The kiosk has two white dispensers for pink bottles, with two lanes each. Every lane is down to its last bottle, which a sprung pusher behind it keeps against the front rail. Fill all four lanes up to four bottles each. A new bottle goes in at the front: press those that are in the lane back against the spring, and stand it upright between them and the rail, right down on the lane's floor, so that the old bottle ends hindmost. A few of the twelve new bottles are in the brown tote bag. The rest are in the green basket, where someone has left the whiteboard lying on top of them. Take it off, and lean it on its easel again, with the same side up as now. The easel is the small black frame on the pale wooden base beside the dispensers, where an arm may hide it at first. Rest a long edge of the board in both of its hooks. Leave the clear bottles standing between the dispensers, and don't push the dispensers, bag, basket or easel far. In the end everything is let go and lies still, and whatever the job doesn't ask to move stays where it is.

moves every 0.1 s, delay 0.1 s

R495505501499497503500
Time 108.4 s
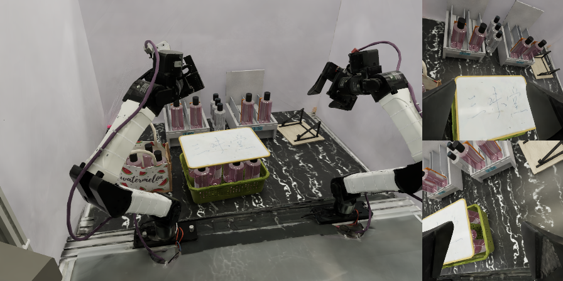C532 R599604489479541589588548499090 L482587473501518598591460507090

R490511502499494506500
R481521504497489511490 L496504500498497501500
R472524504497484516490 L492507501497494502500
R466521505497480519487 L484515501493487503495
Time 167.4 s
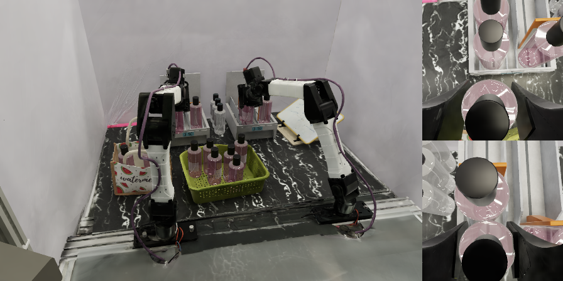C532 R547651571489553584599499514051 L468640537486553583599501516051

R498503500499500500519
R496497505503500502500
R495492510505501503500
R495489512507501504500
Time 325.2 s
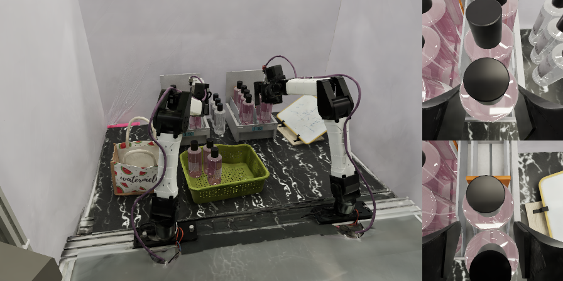C532 R567649575487551585599501515070 L486652559480534592598501520051

R509489458496500498500 L502500501500501499520
R510489459496501498500 L502500501500500499519
R510495457495502497500 L501503499
R510504455493503497500 L500505498
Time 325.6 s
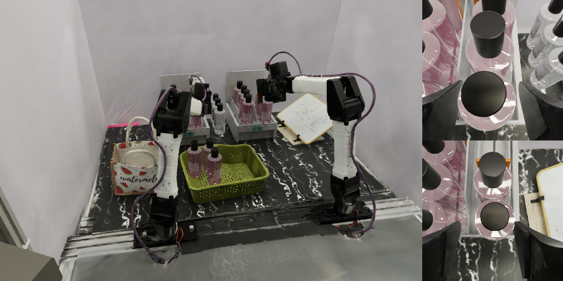C532 R568640564484549586599501517070 L486651560481532593598500520070

R510513454491504496500 L499506498
R506518452491503496500 L499505498
R502519452491504496500 L500504498
R500522452491504496500 L500504497
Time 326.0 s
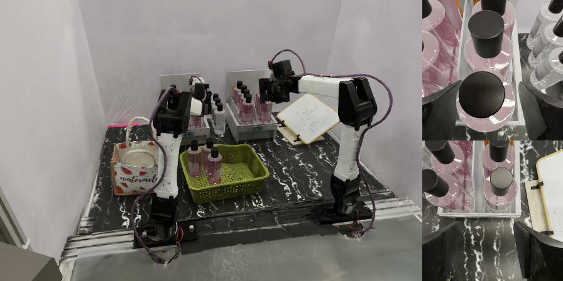C532 R567637551484550585598501517070 L486651560481532593598500520070

R495522453491503496500 L501500493
R493522455492503495500 L502495489
R493522458492503495500 L502491486
R488521460493503495500 L503483478
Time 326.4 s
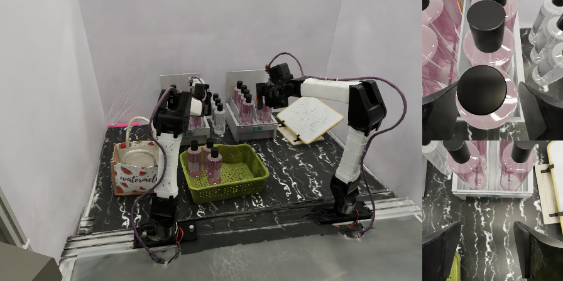C532 R562637537482552584598502520070 L486653560481535592598501520070

R486521462493503495500 L505476468
R483521463494503494500 L507469461
R481521464494502494500 L502463461
R481519467495503494500 L496464464502498499500
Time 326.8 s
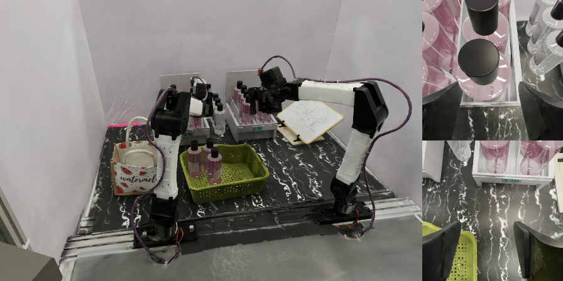C532 R552637525479554582597503523070 L488650553483536592598501518070

R480516469496503494500 L490471465499498499500
R488514480497504494500 L491482472498498500500
R485512482497504494500 L484485472495498500500
R483513482497505494500 L477485473493499499500
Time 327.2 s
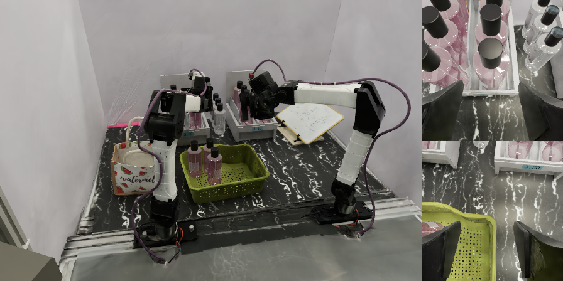C532 R544637515476554580596503526070 L488640546483535592598500518070

R477513476497504493500 L470481471491499499500
R483515480497504493500 L475479476494499498500
R486515480498505493500 L475472478495500498500
R486514481498506493500 L477468478495502498500
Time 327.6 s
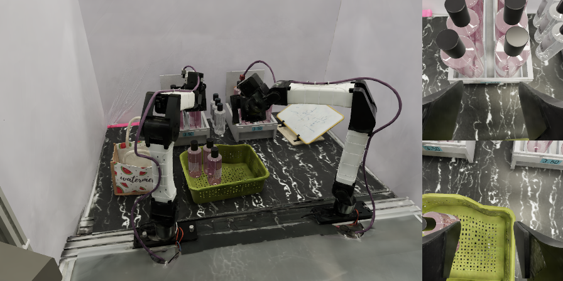C532 R534636507474555580596504528070 L480638540482543589598502520070

R480513476498506492500 L473467476493502497500
R484514480498505492500 L476470479495502498500
R487515481498505491500 L478472477495502499500
R489516481499506491500 L481475476493504499500
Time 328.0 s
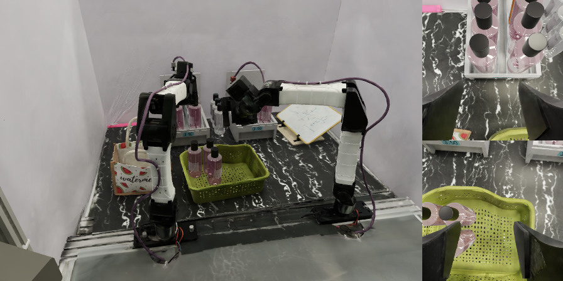C532 R525635499473555579596505529070 L472630536482548586598499521070

R482512476499506491500 L478474475492504500500
R486514480499505491500 L480476479495503500500
R488516480499506490500 L486481481496503501500
R491517483500506490500 L493488482496504501500
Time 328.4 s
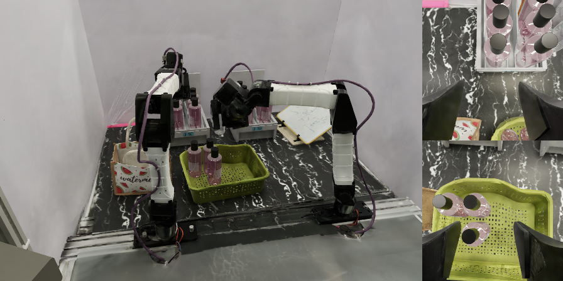C532 R516634491472556578595507529070 L466625532484554583598499520070

R488515482501506490500 L494487484497503501500
R490517482501505490500 L493484487
R495522488501505489500 L494485490
R500525495501506489500 L496487492
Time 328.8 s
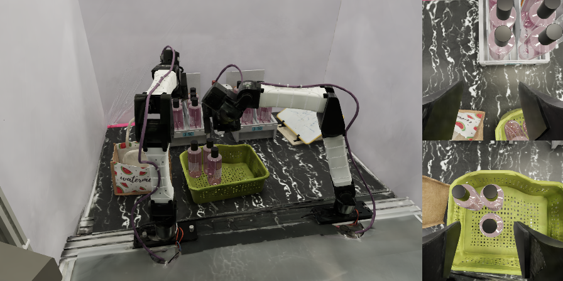C532 R508633484473557577596507528070 L464624530485558580598499518070

R502525499502505489500 L498487493
R502524499502505490500 L498487494502502501500
R503522500502504490500 L497486494503501501500
R504521502503504491500 L497486495503501501500
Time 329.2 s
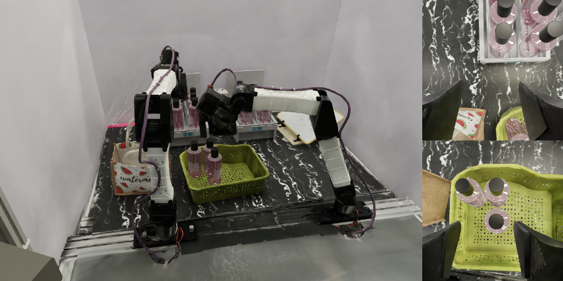C532 R505636481475558577596506526070 L464624529486559580598499518070

R506522505503503491500 L497487495503501501500
R507524507503503491500 L499489496
R507527508503503491500 L500493498
R507526508503503490500 L500498499
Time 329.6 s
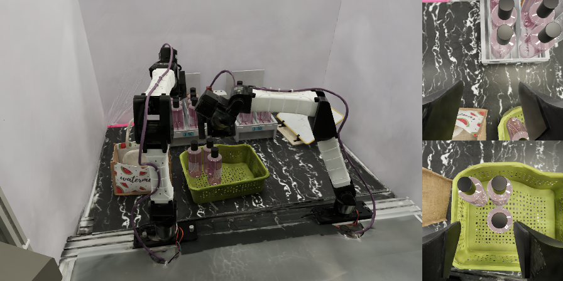C532 R504637481475558577596506526070 L463621528486556581599500517070

R508523508503503491500 L500502501
R508519508503503491500 L500503501
R508519508503503491500 L500503501
R509519507503503490500 L500503501
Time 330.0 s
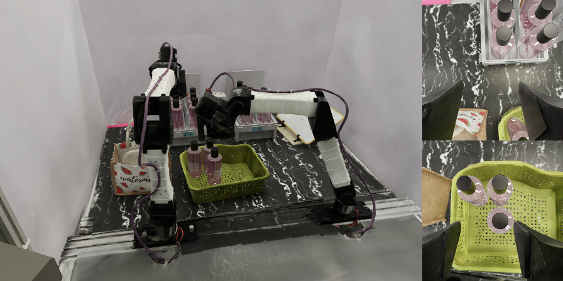C532 R504639481475558577596506526070 L464620528487556582599500517070

R509520507503503490500 L500503501
R509519507502503491500 L500503501
R508517505501502492500 L500503501
R507510503501501494500 L500503501
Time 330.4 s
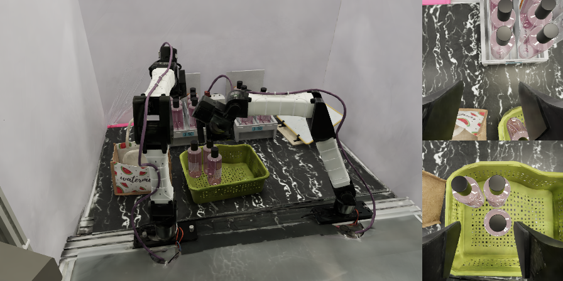C532 R505642482479558579597501525070 L464620528487556582599500517070

R504503501 L500503501
R503499500 L500503501
L500503501
L500503501
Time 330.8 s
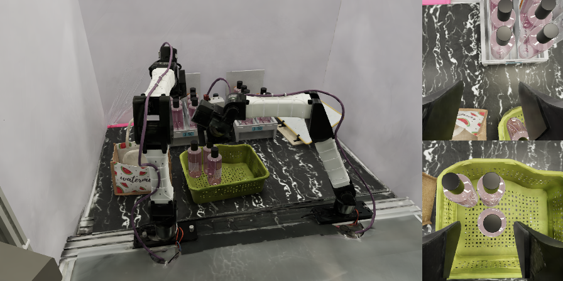C532 R506644482482558579597497524070 L464620528487556582599500517070

R500498500 L500502501
R499498500 L500503501
R499498500 L500502501
R499497499 L500502501
R499498500 L500502501
R499498500 L500502500
R499498500
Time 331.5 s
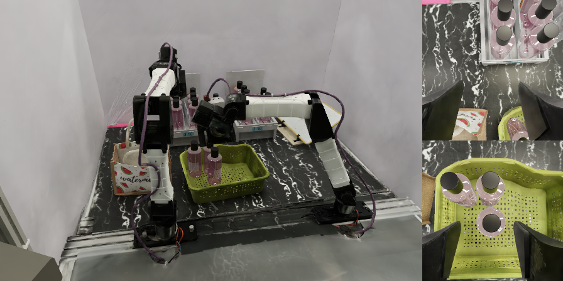C532 R506644482482558579597497524070 L464621528487556582599500517070

R499498499
R499498499
R493506503500500505506
R486514508500499509506
R486528510501499509500
R487533511501499509500
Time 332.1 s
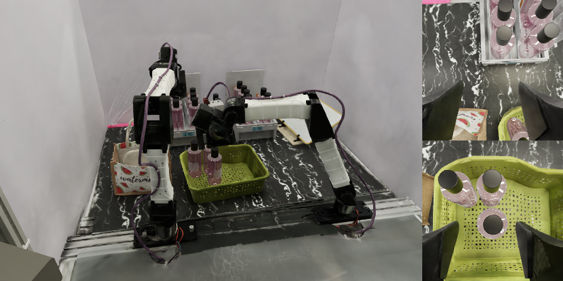C532 R506649483482558579597497524076 L464621528487556582599500517070

R486527509500499510500
R488525507500499509500
R489526506500499508500
R493528505499499505500
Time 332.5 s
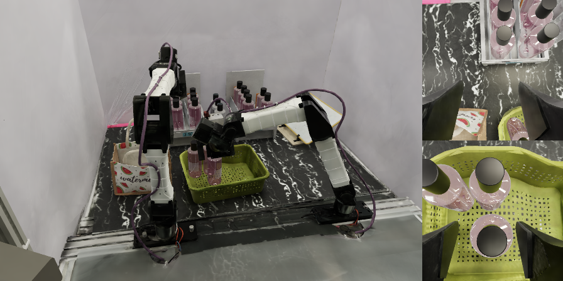C532 R506662486482557580597498523076 L464621528487556582599500517070

R498526503499499502500
R501524502498499499500
R500519500
R499513500
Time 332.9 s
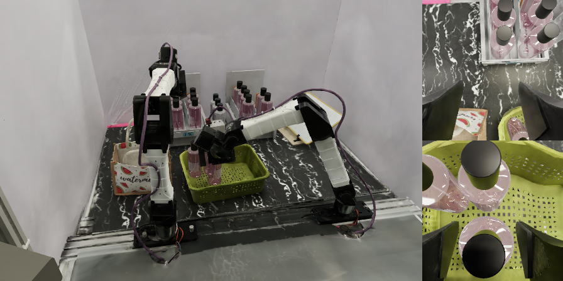C532 R507669487482557580597498523076 L464621528487556582599500517070

R497510499
R497510499
R497510499498499500460
R497511499498499499460
